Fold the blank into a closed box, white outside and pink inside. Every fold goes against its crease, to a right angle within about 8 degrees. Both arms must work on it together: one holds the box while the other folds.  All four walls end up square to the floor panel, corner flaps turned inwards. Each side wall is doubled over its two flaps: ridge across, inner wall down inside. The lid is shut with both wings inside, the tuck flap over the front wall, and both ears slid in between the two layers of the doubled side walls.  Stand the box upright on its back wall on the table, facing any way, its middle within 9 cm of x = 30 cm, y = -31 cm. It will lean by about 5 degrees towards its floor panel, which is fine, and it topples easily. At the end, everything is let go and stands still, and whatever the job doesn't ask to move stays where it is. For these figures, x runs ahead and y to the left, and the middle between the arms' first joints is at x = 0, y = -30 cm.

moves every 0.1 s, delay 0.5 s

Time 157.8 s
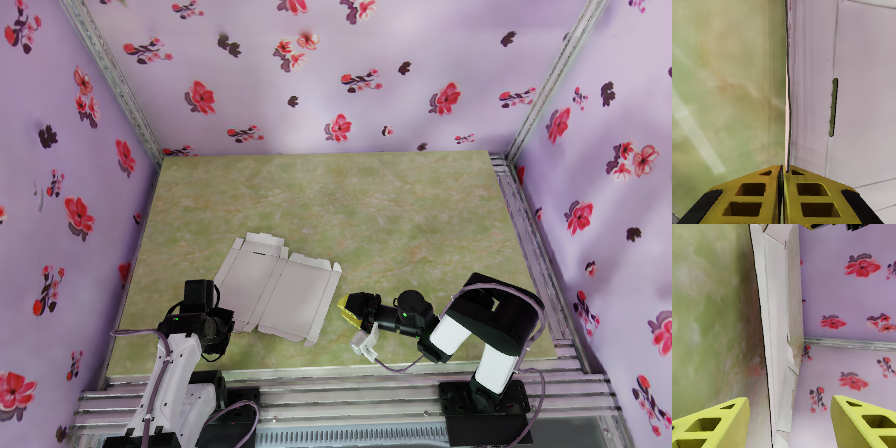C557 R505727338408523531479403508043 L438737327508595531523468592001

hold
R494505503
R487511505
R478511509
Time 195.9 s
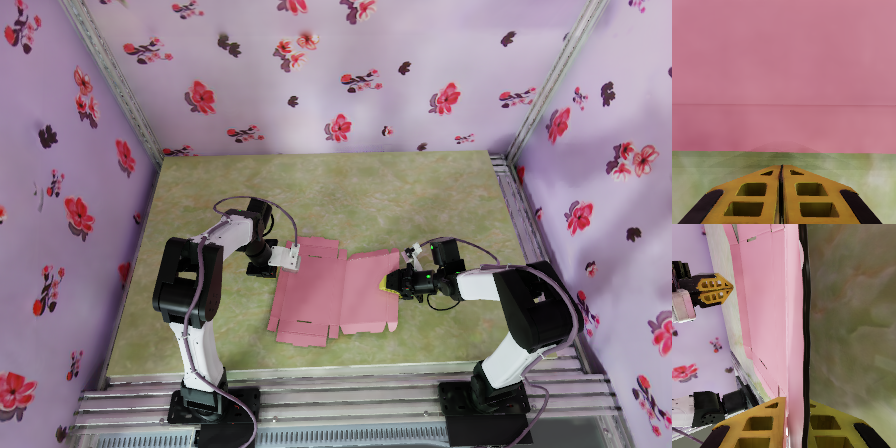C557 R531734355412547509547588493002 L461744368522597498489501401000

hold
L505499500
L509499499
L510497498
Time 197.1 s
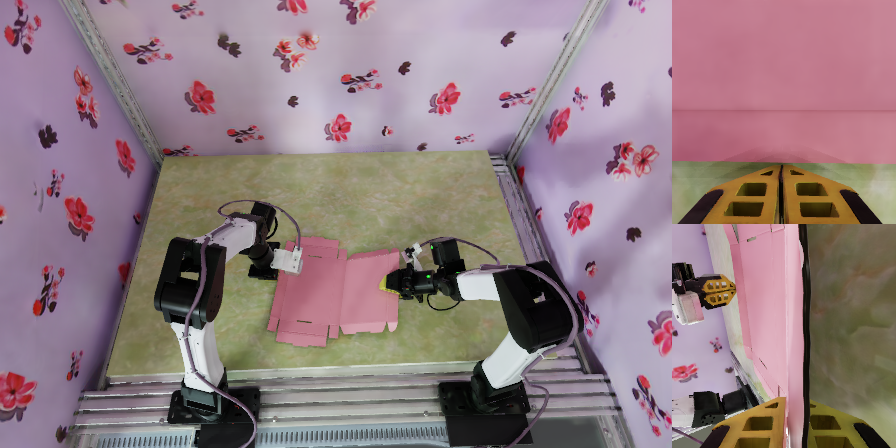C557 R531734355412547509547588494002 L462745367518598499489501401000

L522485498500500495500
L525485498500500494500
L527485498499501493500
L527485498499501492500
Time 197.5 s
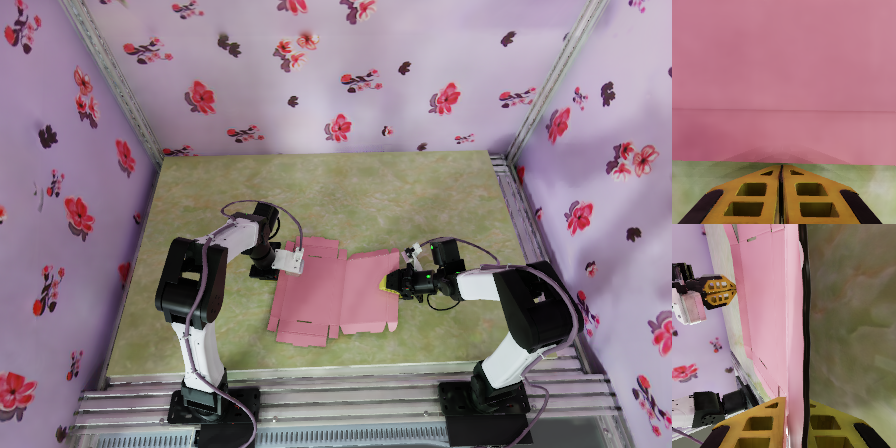C557 R531734355412547509547588494002 L462746367515599500490501401000

L527485498499501491500
L526487497499501491500
L526487497499501491500
L526487497499502491500
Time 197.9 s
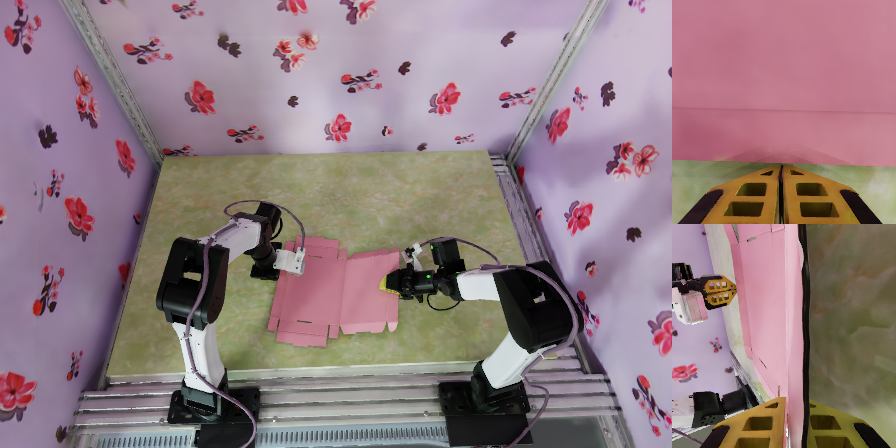C557 R531734355412547509547588494002 L462745367512599500491501400000

L526487497499502491500
L526487498499502491500
L526487497499502491500
L525488497500502491500
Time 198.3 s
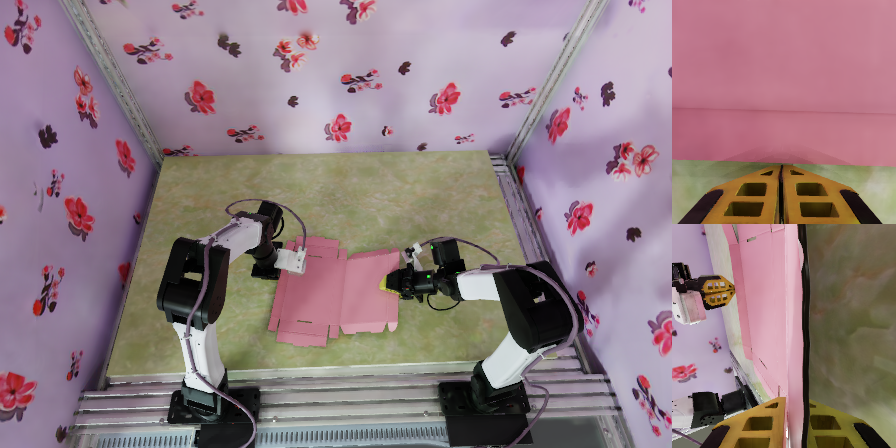C557 R531734355412547509547588494002 L462745367512599500492501400000

L525488498500502491500
L525488497500502491500
L524487498500502491500
L524486498500502491500
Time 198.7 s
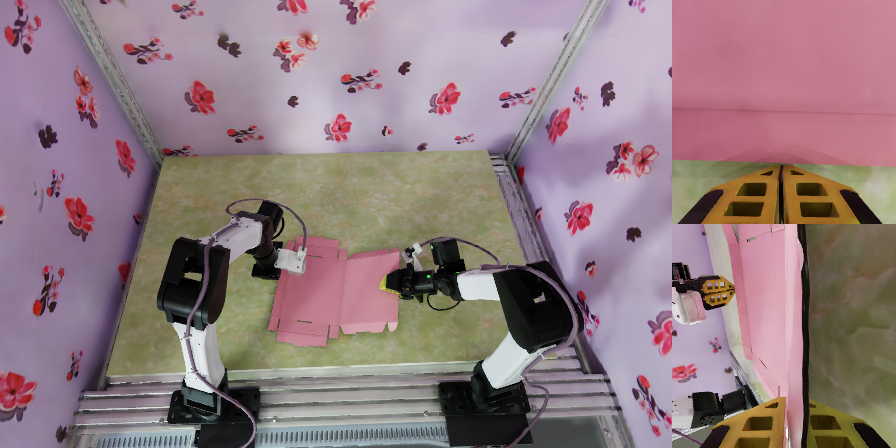C557 R531734355412547509547588494002 L462745367511599500491501400000

L523485498500502491500
L522484498500502491500
L522482498500502491500
L521481498500502491500
L521481498500502491500
L521482498500502491500
L521482498500502491500
L521482498500502491500
L520484498500502491500
L514488499500501493500
L501492501500498497500
L494496503
L493498502
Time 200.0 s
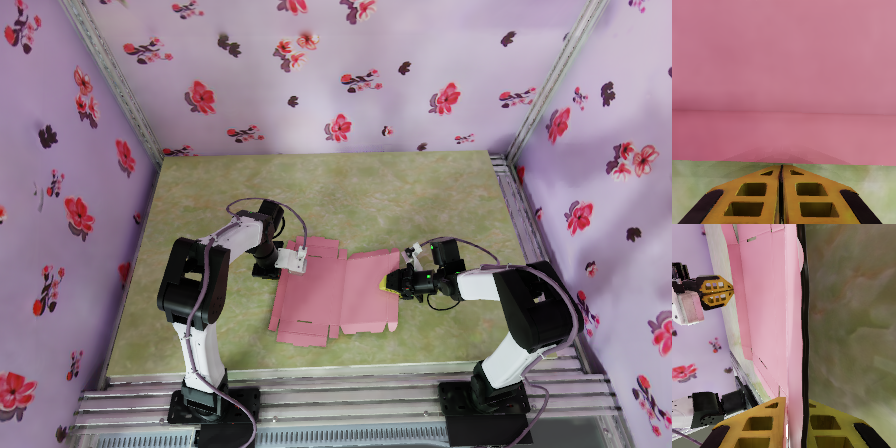C557 R531734355412547509547588494002 L464743367513599499490501400000

L493500503
L494500503
L494501503
L496501502
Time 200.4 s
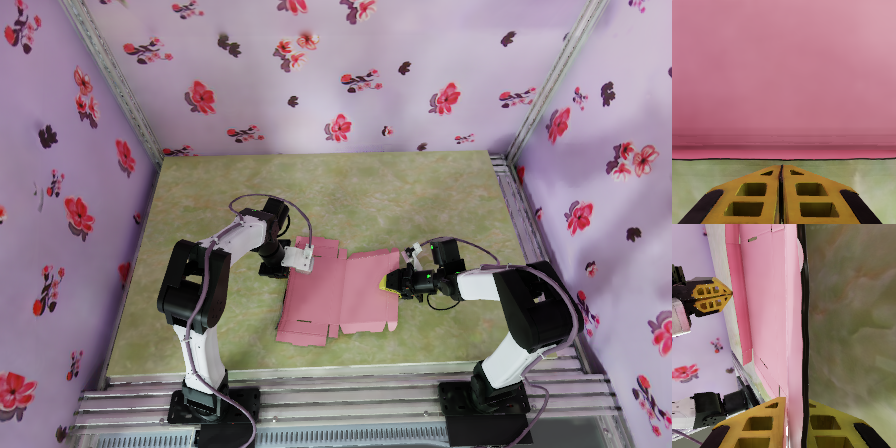C557 R531734355412547509546588493002 L470740366521598498488501401000

L497501502
L498501502
L498501502
L498501501
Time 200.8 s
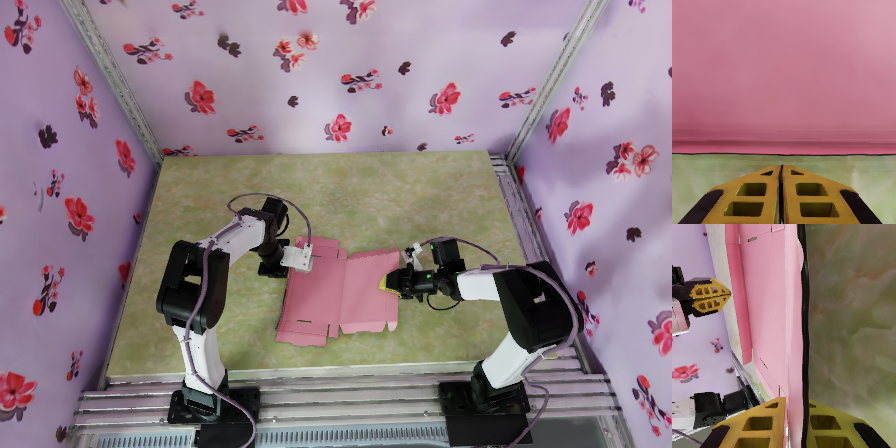C557 R531734355412547509546588493002 L469740366521598498489501401000

hold
hold
hold
hold
hold
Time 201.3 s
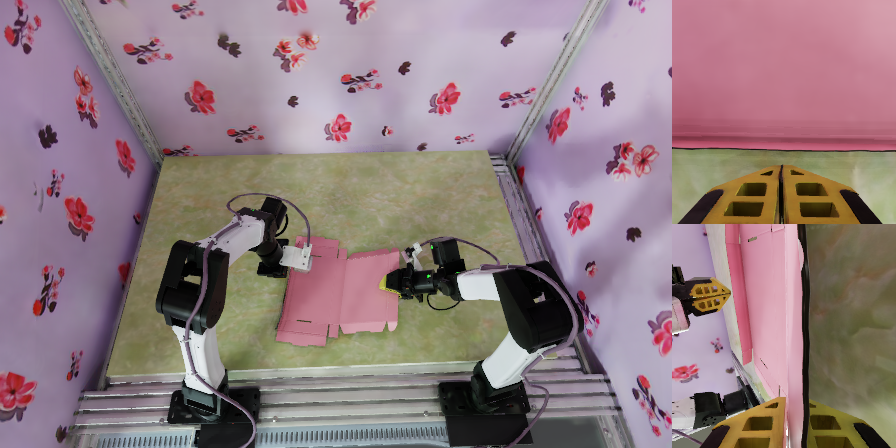C557 R531734355412547509546588493002 L468740366520598499489501401000

L500491505501500503500
L500483509501500506500
L509482507501500508500
L517489499499500510500
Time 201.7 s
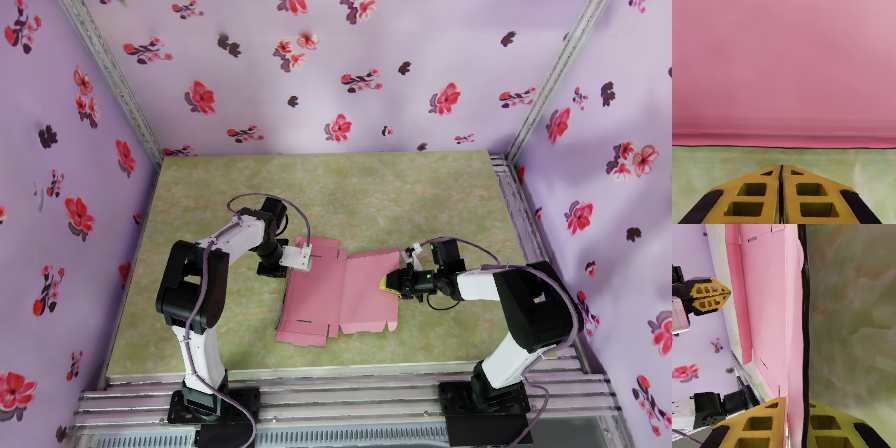C557 R531734355412547509546588494002 L468740366520598499489501401000

L524503488496500511500
L526512484495500511500
L516516488495499508500
L505524491494498507500
L498528494494498505500
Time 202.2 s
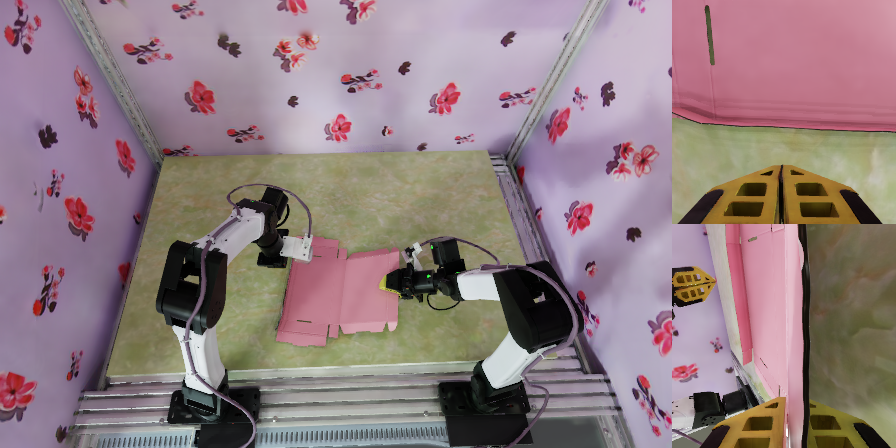C557 R531734355412547509546588494002 L469733372515599505491507401000

L498531495495499504500
L499533495495500503500
L499531494495500503500
L499528494495500503500
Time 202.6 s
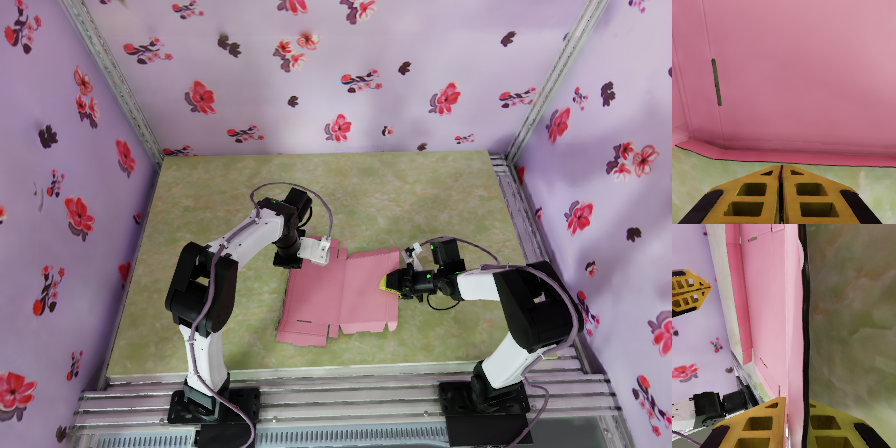C557 R531734355412547509546588494002 L477732369510599505489506401000

L499525494495500503500
L498523493496501503500
L498523493495501503500
L495523493495501503500
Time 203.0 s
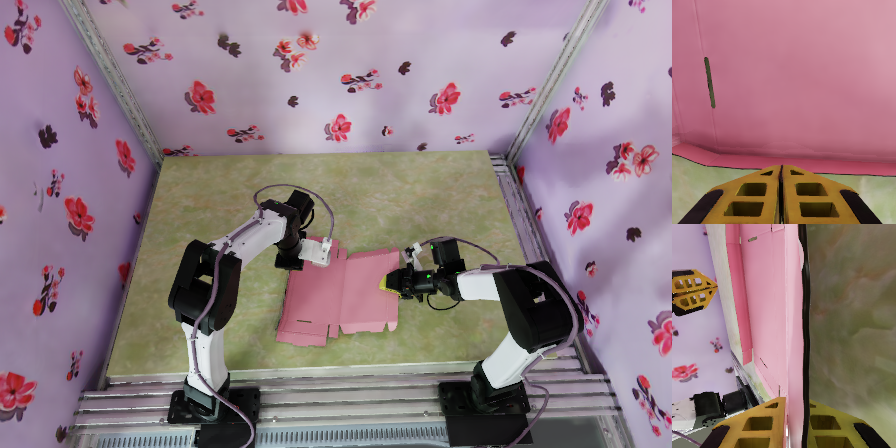C557 R531734355412547509546588494002 L477735370508600505490506401000

L493519494496501502500
L492511496
L492505500
L491503502
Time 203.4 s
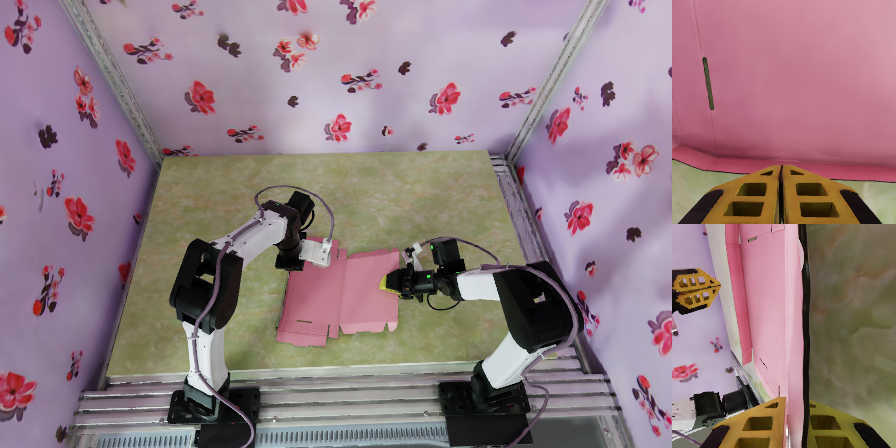C557 R531734355412547509547588494002 L477736370508600505490505401000

L491502501
L493502500
L495501499
L497500499
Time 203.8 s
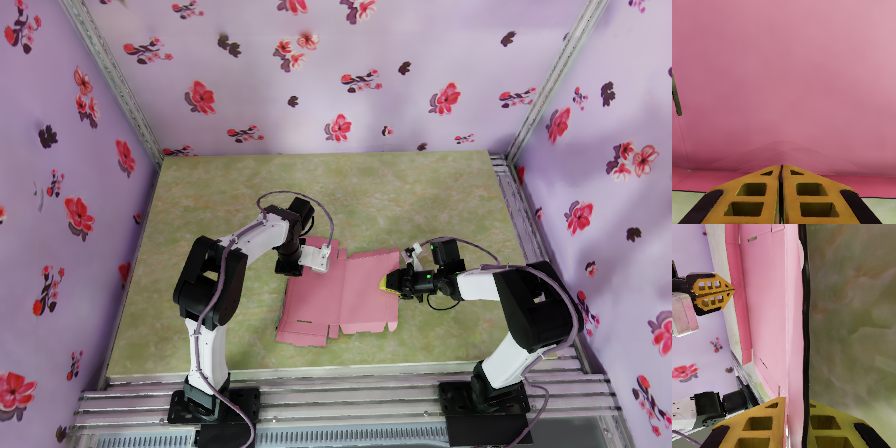C557 R531734355412547509547588494002 L475741368506600501491501400000

L498500499
L498500499
L498500499
L498500499
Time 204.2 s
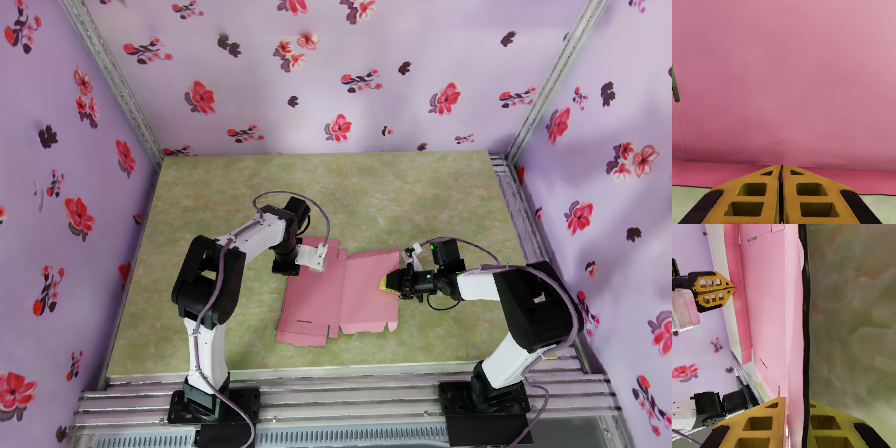C557 R531734355412547509547588494002 L474741369506600501492501400000

hold
hold
L501498501
L501498501
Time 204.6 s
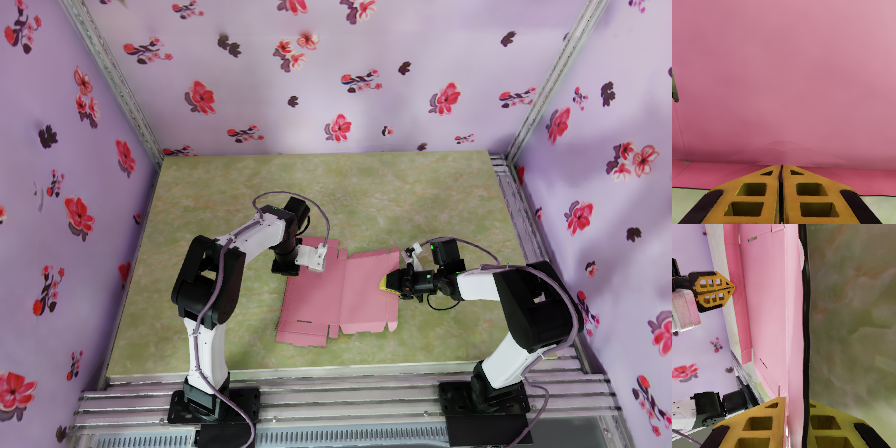C557 R531734355412547509547588494002 L473741368506600501491501400000

L501498501
L501498501
L501498501
L501498501
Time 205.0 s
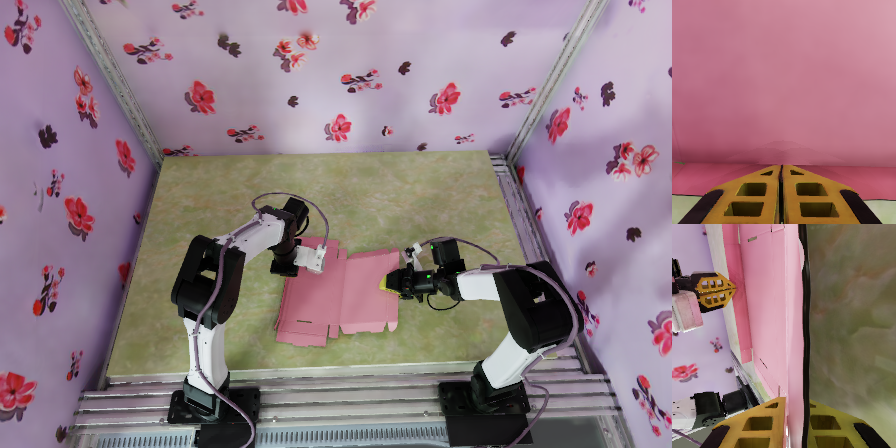C557 R531734355412547509547588494002 L473742368506600500490501401000

L500498501
L500498501
L501498501
L501498500
L501498500
L501498500
L501498500
L501498500
L501498500
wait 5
L500500500
L499500499
L503500499
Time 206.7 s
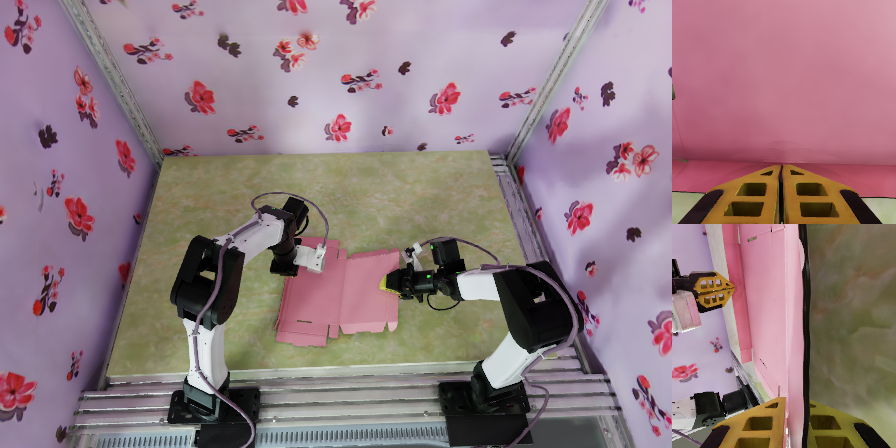C557 R531734355412547509547588494002 L473741368506600501490502401000

L507499499
L507493500
L505487502499499498500
L505481503
L504478503499499497500
L501482509495499495500
L498486515491500493500
L494491522488500492500
L491503521483501492500
L487516518479502493500
L485519517478503492500
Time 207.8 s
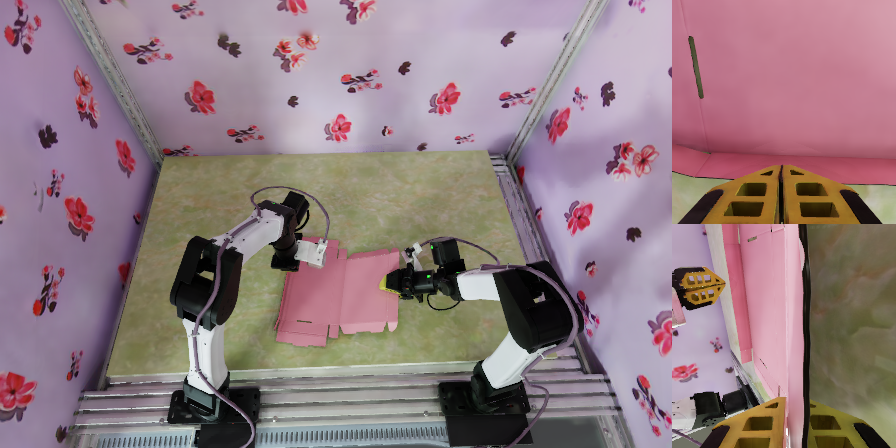C557 R531734355412547509547588494002 L474736371509600502490503401000

L483519520479503492500
L482518520479503491500
L488523507482503493500
L494529491484503496500
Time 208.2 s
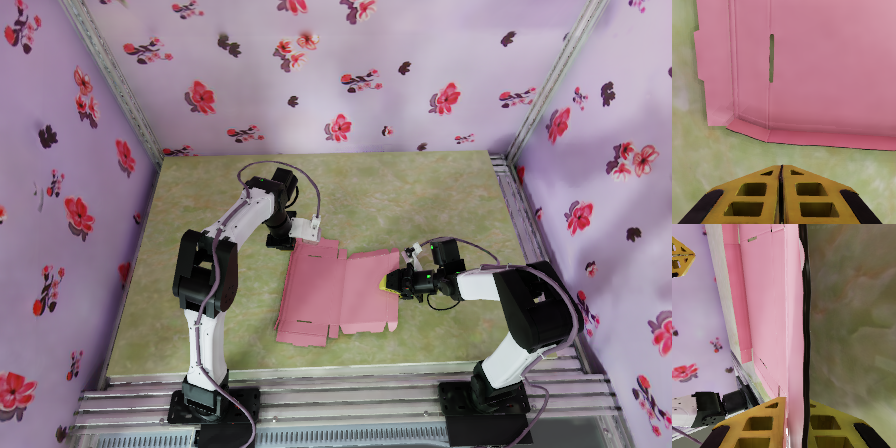C557 R531734355412547509547588494002 L472730384518598499493501400000

L499532479484503498500
L502534485488503498500
L503534487488502499500
L505531487489502499500
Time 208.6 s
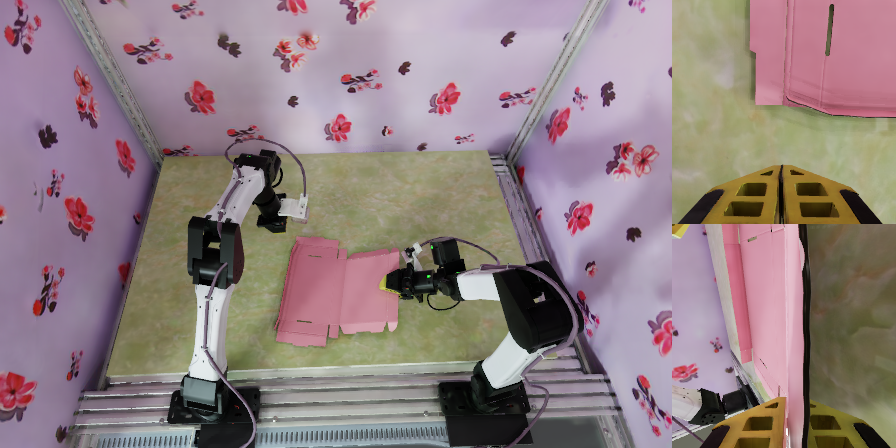C557 R531734355412547509547588494002 L465732398526596492493494400000

L506526487490502499500
L507522488492502499500
L516521487492502499500
L525521486492502499500
